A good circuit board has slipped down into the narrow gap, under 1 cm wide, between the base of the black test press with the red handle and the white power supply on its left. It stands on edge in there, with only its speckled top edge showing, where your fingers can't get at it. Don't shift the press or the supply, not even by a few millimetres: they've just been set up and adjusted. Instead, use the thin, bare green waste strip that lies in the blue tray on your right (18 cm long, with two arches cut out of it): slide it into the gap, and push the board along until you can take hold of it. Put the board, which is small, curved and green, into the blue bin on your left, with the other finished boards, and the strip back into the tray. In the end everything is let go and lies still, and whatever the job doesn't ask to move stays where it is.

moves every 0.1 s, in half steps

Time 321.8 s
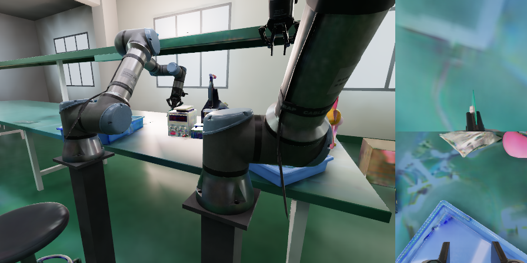C514 R575474436521588542588501452040 L455551591479595479596516478002

L189458473500490528498
L259466472499492520498
L198460440496490528498
L269468447497492520498
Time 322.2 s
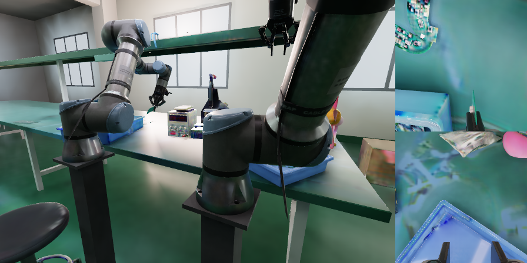C514 R575474436521588542588501452040 L417546588469592477595527482002

L218462411494488526498
L287470424497492520498
L251466390492488525498
L316474410495492520499
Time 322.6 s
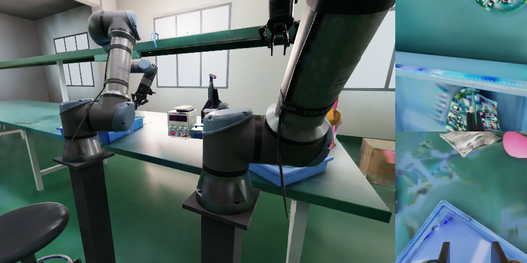C514 R575474436521588542588501452040 L388542578461588474592536485002

L292472382490490521498
L293472367488490521498
L306472361488490521498
L342476380491492517498
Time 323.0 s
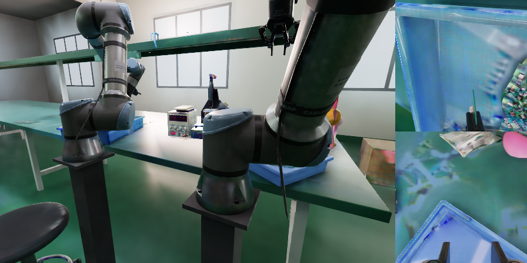C514 R575474436521588542588501452040 L364539564455583468589543487002

L396484414493494512498
L440490447495496508498
L468494472
L485496487
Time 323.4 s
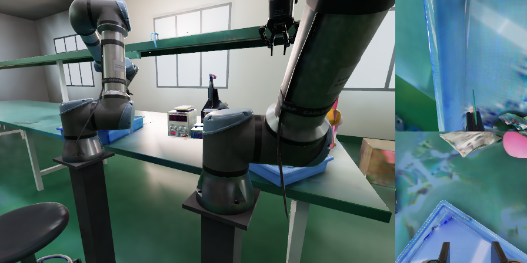C514 R575474436521588542588501452040 L354538555452581465588547488002

L492496493
L496498496
hold
hold
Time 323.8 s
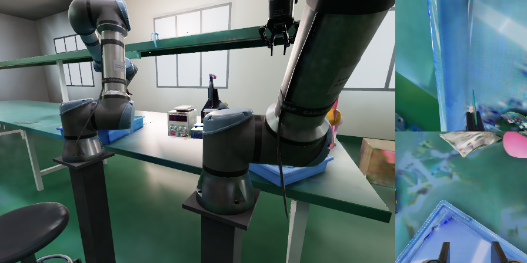C514 R575474436521588542588501452040 L353538555452580465587547488002

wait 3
L500510506502500498498
L497536516506504496498
L494572528510506495498
L491610537515512491498
